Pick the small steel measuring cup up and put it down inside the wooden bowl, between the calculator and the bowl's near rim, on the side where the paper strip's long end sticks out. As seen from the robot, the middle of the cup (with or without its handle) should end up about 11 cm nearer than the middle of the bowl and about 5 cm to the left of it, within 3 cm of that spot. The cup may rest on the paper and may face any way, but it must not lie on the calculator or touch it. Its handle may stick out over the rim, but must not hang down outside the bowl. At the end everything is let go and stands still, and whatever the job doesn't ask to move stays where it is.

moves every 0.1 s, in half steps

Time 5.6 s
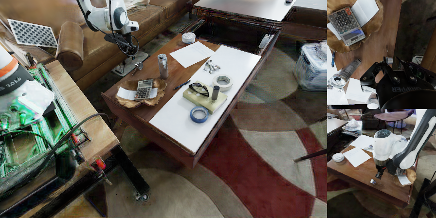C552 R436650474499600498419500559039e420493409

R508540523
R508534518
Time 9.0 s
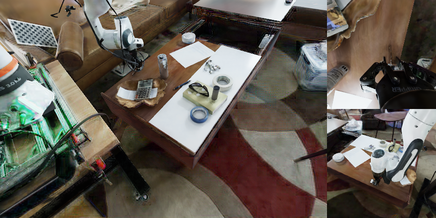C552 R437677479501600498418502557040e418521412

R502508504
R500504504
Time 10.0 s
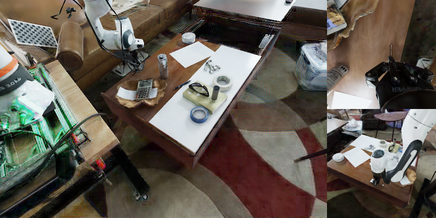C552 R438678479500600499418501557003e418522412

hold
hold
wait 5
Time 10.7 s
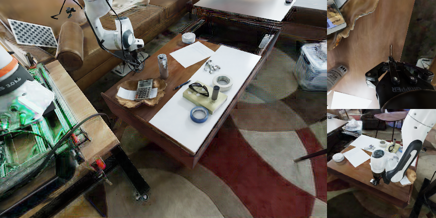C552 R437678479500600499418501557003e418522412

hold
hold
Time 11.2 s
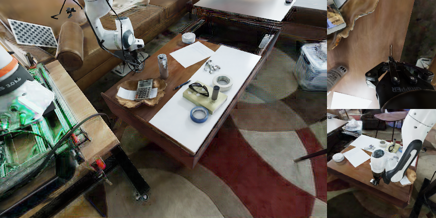C552 R437678479500600499418500557003e419522412

R492400462495504504498
R487366438492508508498
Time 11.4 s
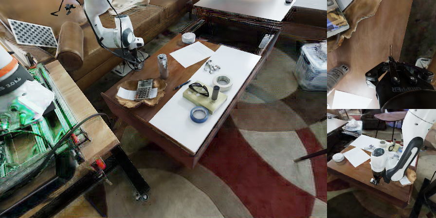C552 R437674478499600498418500557003e420517412

R480356402488512512498
R482384408489510509498
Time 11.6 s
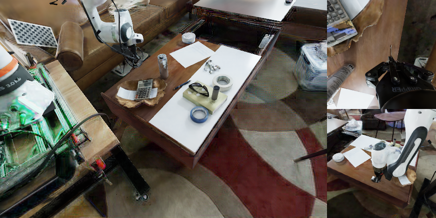C552 R437668476497600498419499559003e421511411

R475392385485512511498
R470416378485512511498
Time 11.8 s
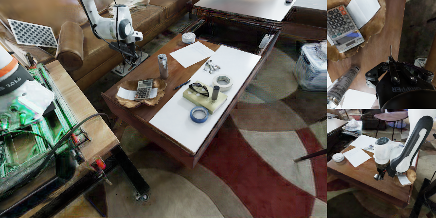C552 R436660468493600495421498561003e424501408

R467428373484512513498
R468434374486512513498
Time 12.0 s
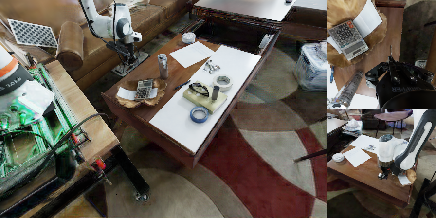C552 R434658461490599492423497564003e426496406

R476444404489508509498
R480452406491508508498
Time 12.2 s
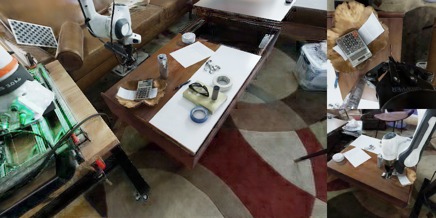C552 R433656454487599489424497565003e428493404

R479458405491508508498
R477462395489508509498
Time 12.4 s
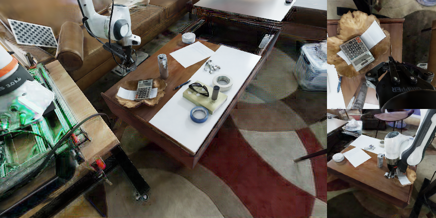C552 R431655448484598487426496567003e429491402

R482464416492506506498
R483470414492508508498
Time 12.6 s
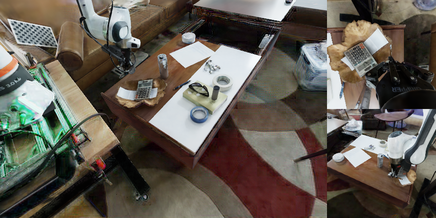C552 R430655442481597485427496568003e431489400

R482474412494508507498
R480478402492510508498
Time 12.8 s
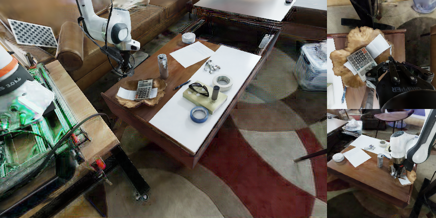C552 R428655436478596483428496569003e432488398

R486478421496508506498
R487484423496508506498
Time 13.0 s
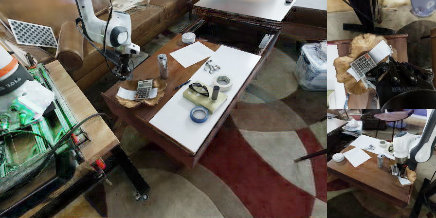C552 R427655430476595481429496571003e434488397

R487490423496510506498
R487496423496510506498
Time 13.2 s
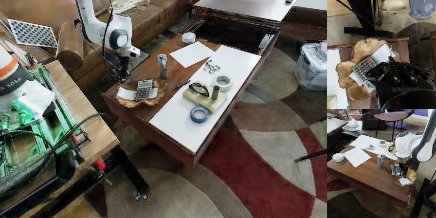C552 R426656424473594480431496572003e436488394

R488498431498508505498
R491504443499508503498
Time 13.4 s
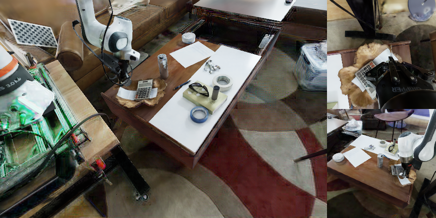C552 R425656419470593479432495573003e438488393

R494510455499508503498
R493514464500506500498
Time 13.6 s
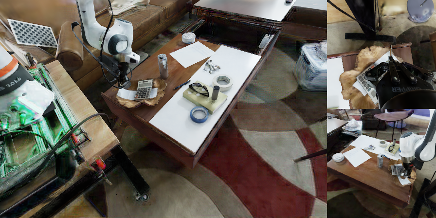C552 R424657416468592478433495574003e439489392

R496514471500506500498
R500512474
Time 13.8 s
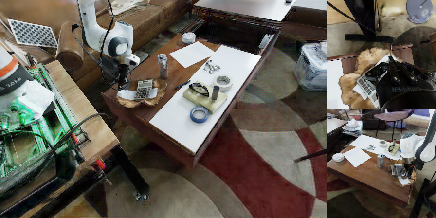C552 R423659414467592478434494575003e440490391

R503510477
R506508478501504497498
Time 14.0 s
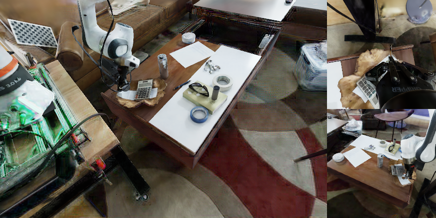C552 R423660413466592478434494575003e440491391

R506508478
R506508478499504498498
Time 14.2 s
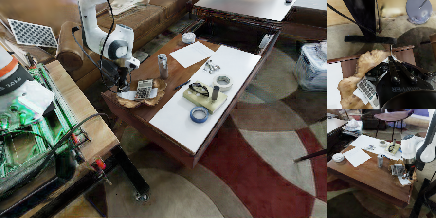C552 R422661411466591478435494575003e441492391

R507506482
R510502487
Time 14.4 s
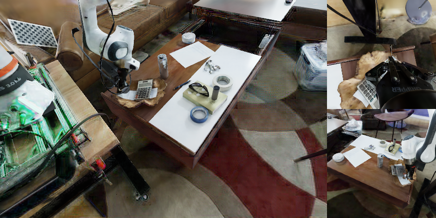C552 R422661410465591478435494576003e441493390

R511500491
R512498493
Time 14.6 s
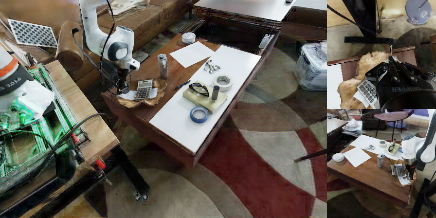C552 R422661410465591478435494576003e441493390

R511498495
R511498495
R511498495
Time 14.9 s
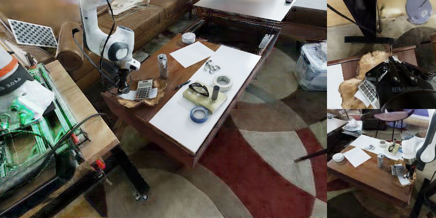C552 R423662410466591478436494576003e441493390

R507498495
R500496496
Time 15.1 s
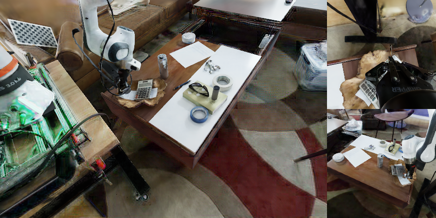C552 R424662410466592479436494576003e442493390

R497496497
R497494497
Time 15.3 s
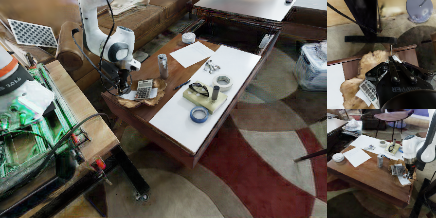C552 R423662410466592479436494576003e441493390

R497494499
R500494500
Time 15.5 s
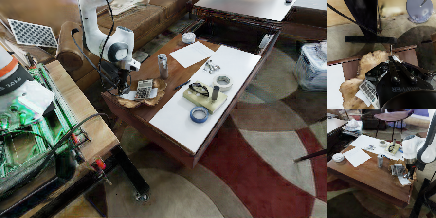C552 R423662410466592479436494576003e441493391

R502494499
R502494499
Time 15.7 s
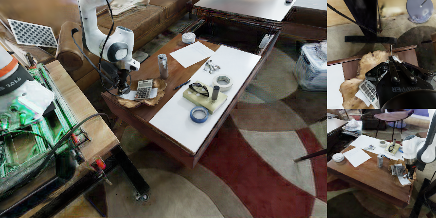C552 R423662410466592479435494576003e441493391

R502494499
R502496499
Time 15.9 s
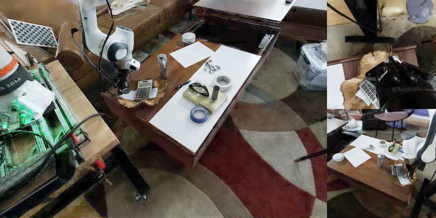C552 R423661410467592479435494576003e441492391

hold
hold
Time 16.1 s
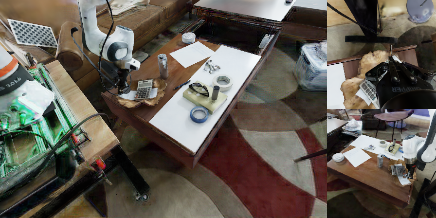C552 R423661409467592479435495576003e441492391

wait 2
R500512500
R500520500
R500528500
R498534501
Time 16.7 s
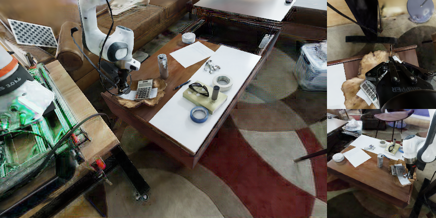C552 R423661409467592478435495576003e441492391

R497538503
R498542505
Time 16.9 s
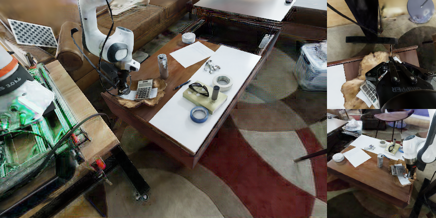C552 R423662408467592478435495576003e441493391

R501546508
R502546510
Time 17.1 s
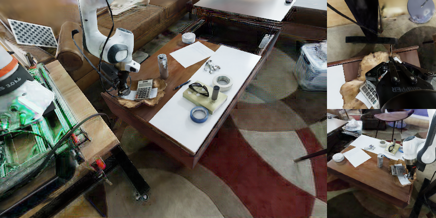C552 R423664408467592477435495576003e441494391

R502540510
R503534512
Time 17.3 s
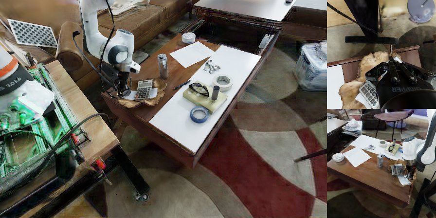C552 R423665408467592477435495576003e441495392

R503530512
R503526512
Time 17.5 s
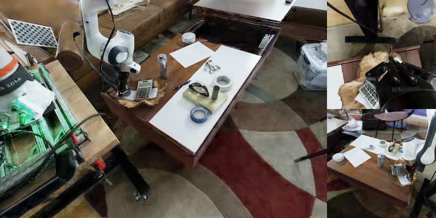C552 R423665408467592478435495576003e441496392

R502524510
R501524508
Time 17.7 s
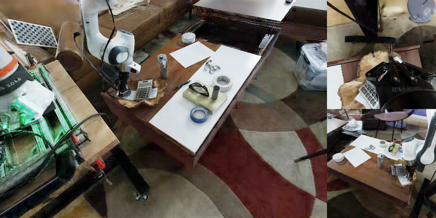C552 R423666408467592478435495576003e441496392

R501522508
R500518504
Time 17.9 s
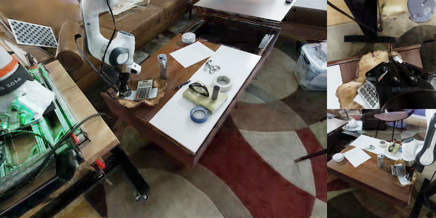C552 R423667409467592478436495576003e441498392

R502510504
R501504502
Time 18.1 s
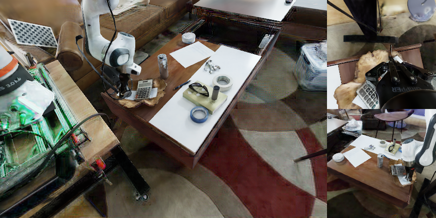C552 R423668409467592478436495577003e441499392

hold
R500500500502500499523
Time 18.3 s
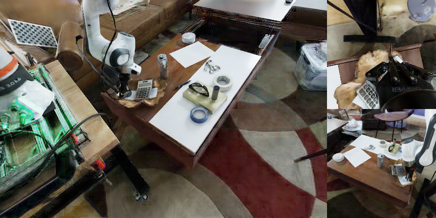C552 R423668409467592478436495577003e441499392

R500500500502500499523
R500500500500500500521
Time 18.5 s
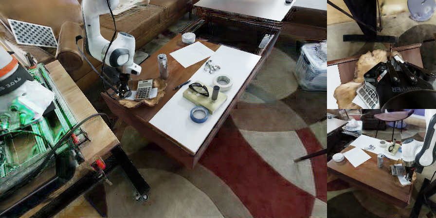C552 R423668410467592479436495577018e441499392

R499498498500500500511
hold
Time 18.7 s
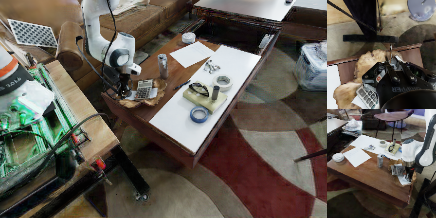C552 R423669410467592479436494577025e442499392

R501496497
R501496497
R501496497
R499496498
R500496500
R500496500
R500496500
R506478504
R514460507
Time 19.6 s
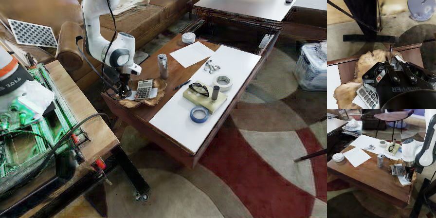C552 R424668410467592479436495577025e441499392

R520422511501500502533
R523388512499500503533
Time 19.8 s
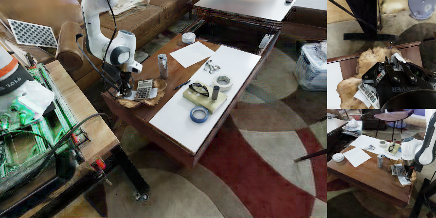C552 R425667411468593480436495577027e441497392

R516352506497500503540
R511330500496500506540
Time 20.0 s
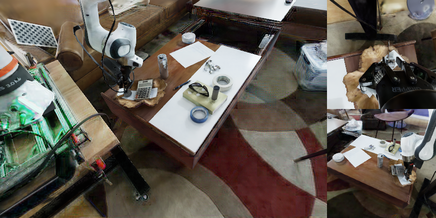C552 R428660413469593480436495577046e441491390

R501326491496500506540
R494330485496498506533
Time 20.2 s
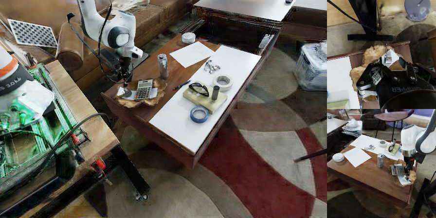C552 R430646415468593480437495577069e439479386

R490376481498498505524
R486420478498498505515
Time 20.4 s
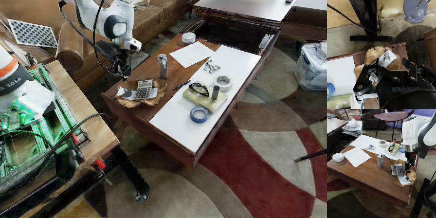C552 R430637415469593480437495577085e436471382

R484458478498498505506
R484478483498498505500
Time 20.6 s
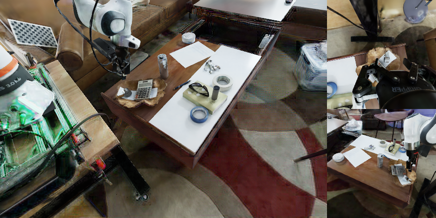C552 R429635414469593480436495577088e435468381

R488486488498498505500
R494486492
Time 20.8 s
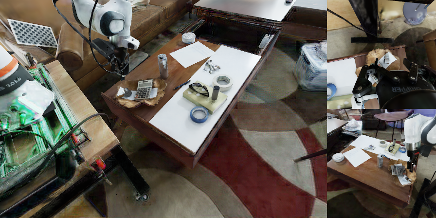C552 R428635413467592479436495577088e435468381

R499488498
R502490499
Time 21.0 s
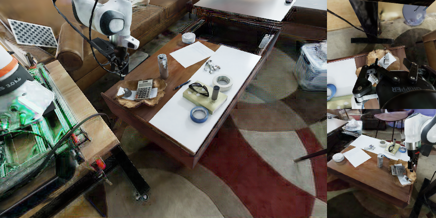C552 R428634412467592479436494577088e435468380

R501494502
hold
